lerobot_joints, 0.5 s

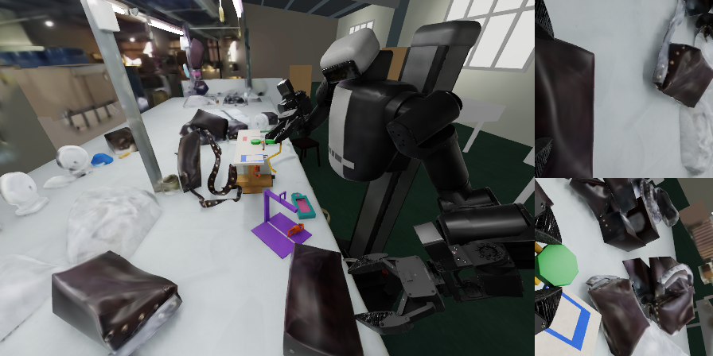R joints -14 -41 7 -157 -116 47 -58, 342 -16 398, 67 65 -37, 55 -76 -35, 43. L joints 32 7 61 -139 2 45 -78, 264 444 209, 75 -33 -57, -38 -92 3, 92. Camera 482 658 662, -15 -84 -52, -98 18 -1
{"right_j1.pos": -13.8, "right_j2.pos": -40.7, "right_j3.pos": 6.5, "right_j4.pos": -157.4, "right_j5.pos": -115.6, "right_j6.pos": 47.1, "right_j7.pos": -58.3, "right_grip.pos": 46, "left_j1.pos": 32.4, "left_j2.pos": 7.5, "left_j3.pos": 61.1, "left_j4.pos": -139.3, "left_j5.pos": 1.6, "left_j6.pos": 45.0, "left_j7.pos": -77.9, "left_grip.pos": 100}

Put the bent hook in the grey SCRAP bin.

{"right_j1.pos": 11.3, "right_j2.pos": -44.8, "right_j3.pos": -21.3, "right_j4.pos": -156.1, "right_j5.pos": -132.9, "right_j6.pos": 19.8, "right_j7.pos": -42.0, "right_grip.pos": 0, "left_j1.pos": 32.4, "left_j2.pos": 7.5, "left_j3.pos": 61.1, "left_j4.pos": -139.3, "left_j5.pos": 1.6, "left_j6.pos": 45.0, "left_j7.pos": -77.9, "left_grip.pos": 100}
